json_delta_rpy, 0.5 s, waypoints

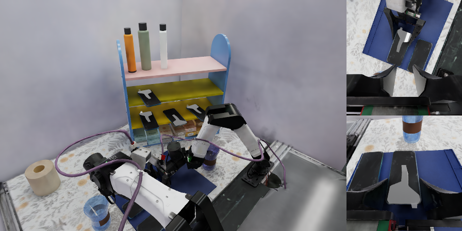R 253 147 28, 3 98 -18, 100 -4 -5, 74. L 205 229 163, 26 -67 -69, -94 -34 -2, 39. Camera -201 457 750, 60 -59 -54, -70 -71 0

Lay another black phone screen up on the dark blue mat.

{"right": {"position": {"x": 1.9, "y": 8.0, "z": 9.8}, "rotation": {"roll": 1.6, "pitch": -2.3, "yaw": 1.7}, "grip": 0.59}, "left": {"position": {"x": -2.8, "y": -7.2, "z": 3.2}, "rotation": {"roll": -3.3, "pitch": 0.9, "yaw": -1.2}}}
